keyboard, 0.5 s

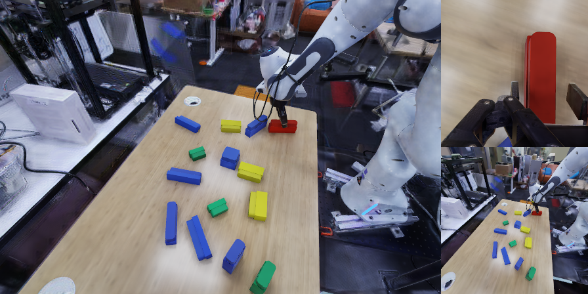R 320 627 780, 39 92 -1, 1 -1 -100, 56. Camera 686, 3 72 69, 100 -5 0

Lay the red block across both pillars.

> d5 f11 s1
